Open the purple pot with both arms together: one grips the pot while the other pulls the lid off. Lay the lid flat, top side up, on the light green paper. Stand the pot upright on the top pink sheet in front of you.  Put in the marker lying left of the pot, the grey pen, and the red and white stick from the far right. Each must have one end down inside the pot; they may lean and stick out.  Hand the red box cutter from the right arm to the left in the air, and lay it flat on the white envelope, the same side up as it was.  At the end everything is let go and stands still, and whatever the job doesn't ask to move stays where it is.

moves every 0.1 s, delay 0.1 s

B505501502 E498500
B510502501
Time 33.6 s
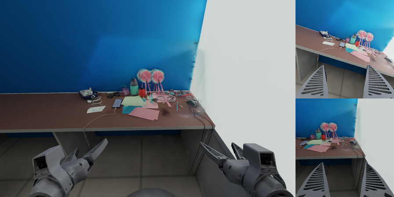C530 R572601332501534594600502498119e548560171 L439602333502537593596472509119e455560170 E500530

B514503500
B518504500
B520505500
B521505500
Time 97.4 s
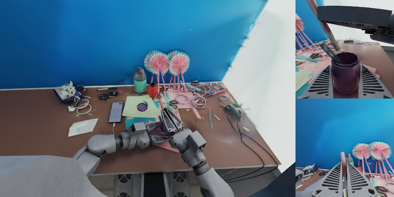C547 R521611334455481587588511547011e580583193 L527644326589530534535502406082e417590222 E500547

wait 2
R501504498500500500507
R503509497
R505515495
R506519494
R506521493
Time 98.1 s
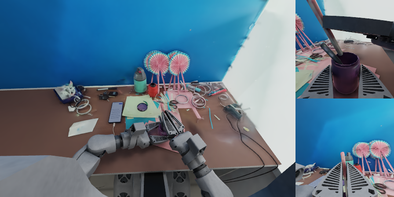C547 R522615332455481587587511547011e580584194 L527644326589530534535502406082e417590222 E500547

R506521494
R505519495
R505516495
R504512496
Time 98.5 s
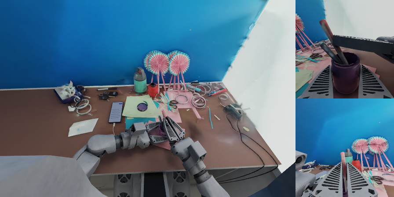C547 R524623330455481587587511547011e578586197 L527644326589530534535502406082e417590222 E500547

R503509498
R501505499
R501501500
hold
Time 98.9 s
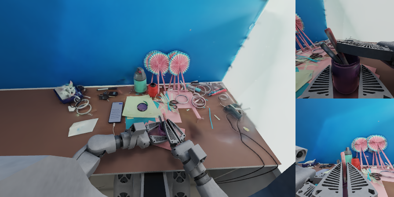C547 R525626329455481587588511547011e577587198 L527644326589530534535502406082e417590222 E500547

hold
R500500500500501500515 L500500500500500500515
R500500500500501500515 L500500500500500500515
R500500500500500500509 L500500500500500500514
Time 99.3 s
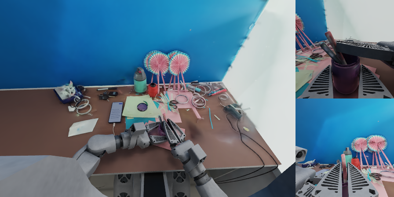C547 R525626329456481588588511547019e577587198 L527644326589530534535502406087e417590222 E500547

hold
hold
hold
hold
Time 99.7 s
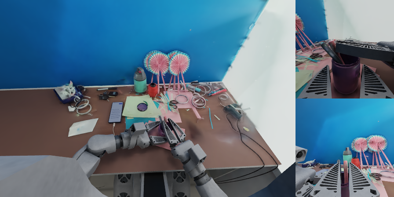C547 R525626329455481587588511547024e577587198 L527644326589530534535502406095e417590222 E500547

R505494489 L489493495
R511489479 L477486490
R528491486499498491500 L461479488499500502500
R542494498499495482500 L450476489497501504500
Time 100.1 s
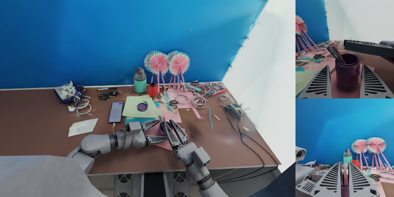C547 R528623325455481587588509547024e581584196 L520639325589530535536503407095e414587220 E500547

R542505518498491475500 L448485508493502508500
R538514533498489472500 L449495526490503512500
R538516542498489472500 L450497542490502515500
R539516544499489472500 L451496548490501516500
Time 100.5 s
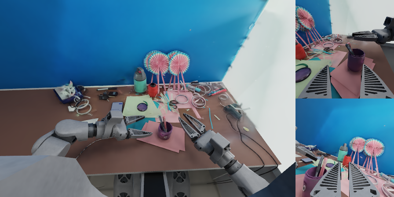C547 R544622333444496583582484555024e600576197 L501635328586541530534498406095e404580221 E500547

R540514547499489471500 L455496553493498517500
R541514548499489471500 L457498557496496518500e479476561
R540514548500490471500e527492547 L461501559497494519500e484475561
R541512551501490471500e521494549 L461501564499492521500
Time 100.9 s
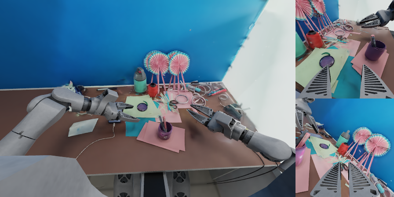C548 R557626357435525571556453568024e615568221 L478633354571566525538494408095e391570250 E500547

R540511553501491470500 L462499566501492522500
R540509555501491469500 L463496567502493522500
R538507552499492470500 L462494564502496522500
R539501552498494470500 L461491562502499522500
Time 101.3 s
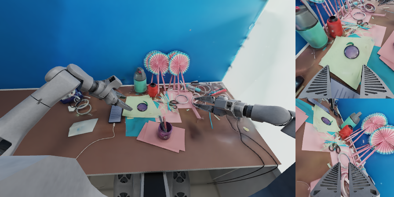C548 R570634376441552562522437574024e622565240 L465637375546585528545505411095e391561275 E500547

R539497546496496471500e500499546 L455489562501504524500
R538492542495497473500e494504545 L451487562501508525500
R537492536493498474500 L449482564502510525500e525446557
R540490535491498473500 L451484560501512524500e532449552
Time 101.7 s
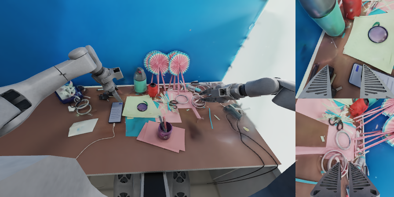C548 R584639389464578551489442581024e621564259 L447640394515596523533517407095e398546300 E500547

R544485536490499472500 L457480555501511521500
R543482537490499473500 L466483546501510517500
R541483536490498474500 L479490530500507512500
R538485533489498474500 L486494520500505509500e522483516
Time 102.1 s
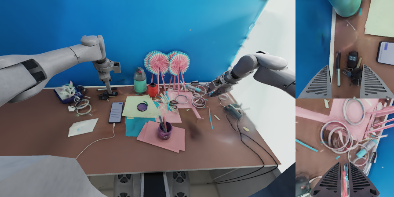C548 R602640398499594534467468589024e614564282 L431637412491597521513522403095e410533315 E500547

R527486527492498480500 L494497510500503504500e513485510
R518487523494498486500e480481538 L499493508
R514493514495499490500e488482526 L499496504
R512487514498500493500
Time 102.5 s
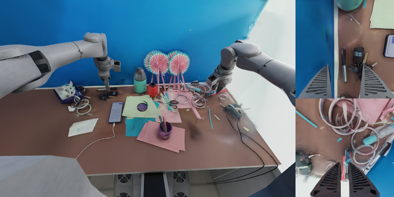C548 R612641404523595522458489590024e603561299 L428636415486597522508523403095e415528319 E500547

R505491509500500497500
R502496503 Le502494502
R502498501 Le502494502
R502499501 L498496503
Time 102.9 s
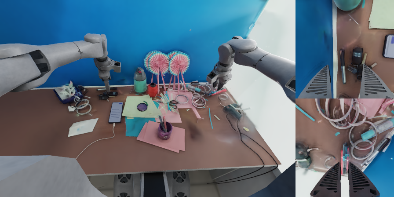C548 R615638408528594521458493590024e601558304 L428637415486597521507522403095e415528319 E500547

R503499500
R503498500 L498501499
R502499501 L499501499
hold
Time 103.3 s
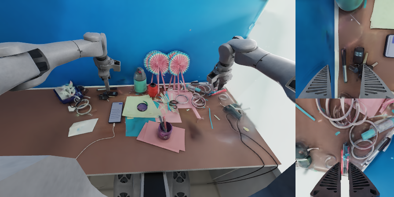C548 R615638408528594521458493590024e601557303 L428636416486597522508523403095e415527319 E500547

hold
hold
hold
hold
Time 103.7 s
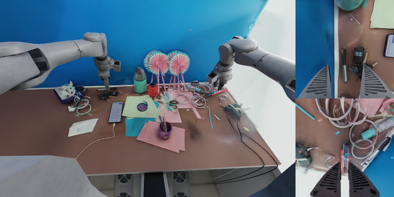C548 R615638408528594521458493590024e601557304 L428636416486597522508523403095e415527319 E500547

R500500500500500499521 L499508504500498500460
R500500500500500500521 L498515507500497500460
R503512504500501500512 L500524509499497500460
R507525508 L500530510499497500472e538509512
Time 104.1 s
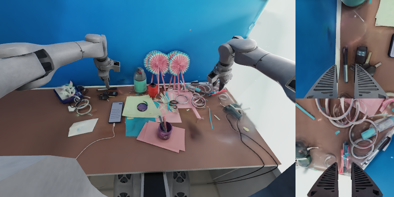C548 R616638408529594521458493590043e600557304 L426639418485596521511523403048e419528321 E500547

R507528509e487498511 L502526507499499499481
R506524508e488497511 L503518505
R505512508 L503513502
R501510505 L504511500
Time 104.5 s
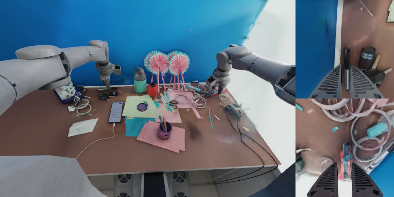C548 R619648410529593520459493591044e596558307 L425647421485597521513523404023e430530324 E500547

R500507502 L504507500
R499502501 L504504500
L504502500
L503501499
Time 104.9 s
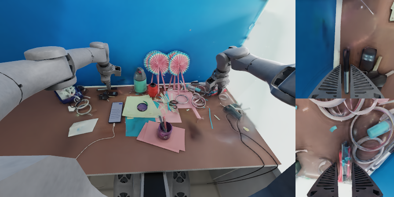C548 R620650411529594520459493591044e593558308 L425650421485597520513522403023e433532324 E500547

L503501499
L502501499
L501501499
hold
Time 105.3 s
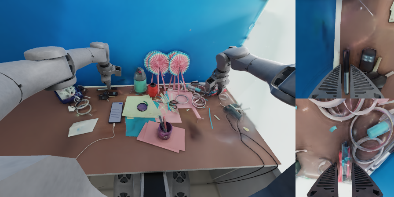C548 R620650412529594520459493591044e593558308 L425650421485597520513522403023e433532324 E500547

hold
R500501500500500500460 L501502500500500500476
R500501500500500500460 L500504500500500500476
R500501500500500500468 L500503500500500500486
R500501500500500500468 L501502500500500500486
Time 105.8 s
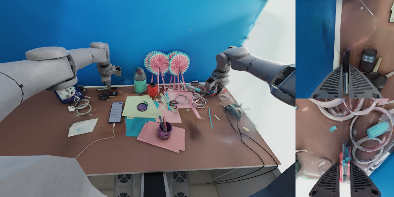C548 R620650412529594521458493591033e593558308 L425650421485597520513522403015e434532325 E500547

R500501500500500500468 L501502500500500500486
L500502499
L500502499
L501502499e505501501
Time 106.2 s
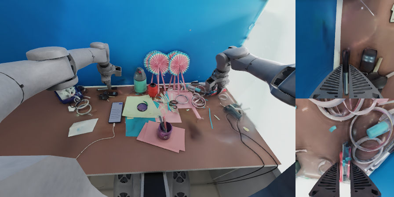C548 R619650412529594521458493591033e593558308 L425650422485597521513523404015e434532325 E500547

L501502499e506501501
hold
L500502499
L500502499
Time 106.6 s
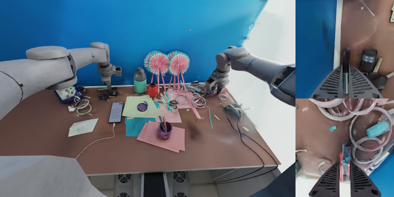C548 R619650412529593521458493591033e594558308 L425650422485597521513523404015e435531325 E500547

L500502499
L500502499
L500502499
L500502499
L500502499
L500502499
L500502499
R500494498 L501494499
R501486496 L501487498
R499473489499497500490 L503471497500499499490
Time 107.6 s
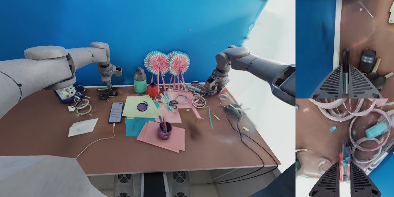C548 R619649412529593521458493590033e594557308 L426650421486597521513523403015e434531325 E500547

R496464483499493500490 L503459496500497497490
R489473480499481499490 L515461489502492490490
R483486479498471497490 L526467483504488484490
R480494478497467497490e534482473 L531475474504484479490
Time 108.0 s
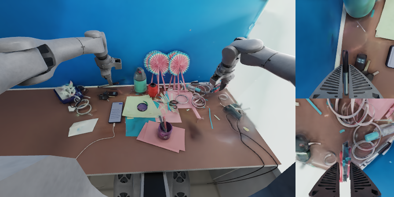C548 R615637406526593526441494580033e608554300 L434635418495598521523522405015e418525320 E500547

R480495479497467497490e529480477 L535481468503482476490
R480487484499467497490 L534485461502483476490
R479487485499467497490 L534487456502485477490
R477492480498467497490 L528491452501490481490
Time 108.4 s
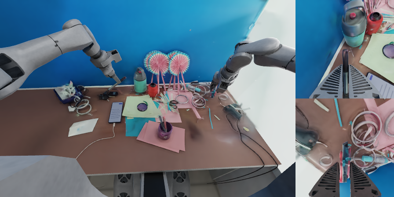C548 R605635397515593533410500543033e618548291 L451622408525592531551515415015e398530306 E500547

R475492480499467497490 L524496449500495484490
R471493478499467497490 L525495448501498485490
R469494477498467497490 L526494445501499486490
R465494478498468497490e504498494 L527495443502501487490e477502448
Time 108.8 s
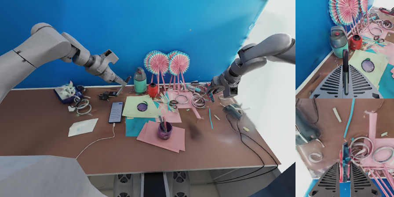C548 R595634388503593536400504496033e623543286 L463613391545581538560503420014e386539286 E500547

R463494478499470498490e503499495 L527496444502503488490e480494449
R455501471498469498490 L523495451503504490490
R451501470499468497490 L524497453503504490490
R449498474500469497490 L526498455503504490490
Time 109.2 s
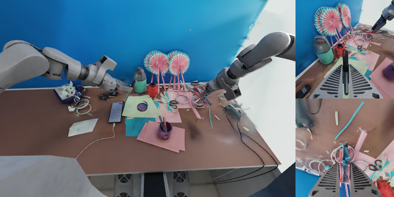C548 R579632379491594533412508452033e624542284 L474605373560568541558498418014e379539266 E500547

R450496477500471497490 L527501455503504491490e498517458
R445494480501471497490 L534499450505504488490e501532451
R439493480502469496490 L542495446506504485490
R437491485503468495490 L546494444508504484490
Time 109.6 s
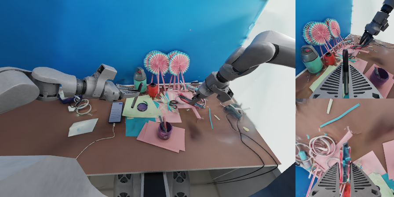C548 R559632368483595527441512420033e622542287 L486600357572554544553499415014e378543248 E500547

R437488490503469494490 L547489447510504484490
R437484496504469493490 L547486450510503483490
R436482500505468492490 L546484452511503483490e518527459
R435479504505467492490 L537493461510502486490
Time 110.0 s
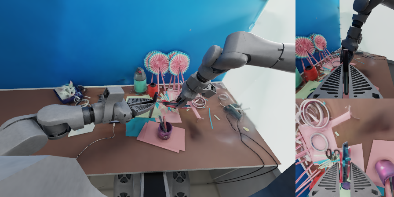C548 R540631363482596522477518404033e616542297 L502596339583533546548501413014e381552231 E500547

R434478506505467492490 L529502470508502488490
R443479508506472493490 L515513486505501494490
R450482506505476494490 L504517497502500498490
R463487504503482495490e471466524 L500511501
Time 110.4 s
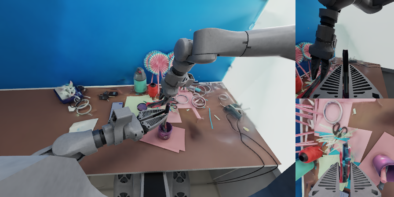C548 R516625363485597520526523406033e601532314 L515598326588514546546503411014e388562222 E500547

R472489503503486497490e477466518 L500503501
R483488507503492499490
R491492504501497500490
R497498500
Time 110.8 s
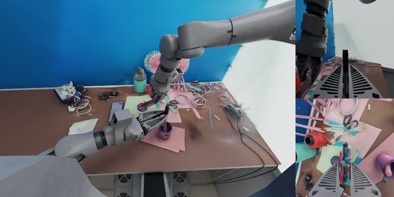C548 R507622365486597521541524412033e593523321 L515599326588514546546503411014e389563222 E500547

R498499498
R498499498
R498499498
hold
